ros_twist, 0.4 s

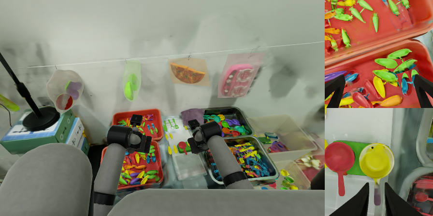R 468 -93 55, 29 9 -95, 30 -95 0, 21. L 445 176 124, 45 -7 -89, -16 -99 0, 89. Base. Camera 65 59 739, 70 1 -71, 1 -100 -1

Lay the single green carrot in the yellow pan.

right_twist: {linear: {x: -0.010, y: -0.022, z: 0.075}, angular: {x: 0.02, y: 0.02, z: 0.00}}
right_gripper: {position: 0.022}
left_twist: {linear: {x: 0.109, y: -0.013, z: -0.013}, angular: {x: 0.03, y: 0.16, z: 0.14}}
left_gripper: {position: 0.076}
cmd_vel: {linear: {x: 0.000, y: 0.000}, angular: {z: 0.000}}
